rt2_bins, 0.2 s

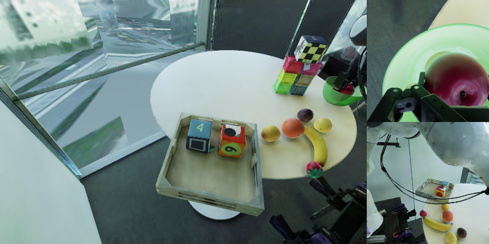R 464 -475 56, -2 2 -100, 33 95 1, 72. Camera 315 448 518, 58 -38 -72, -55 -84 0

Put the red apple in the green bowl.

0 128 128 125 128 128 128 163
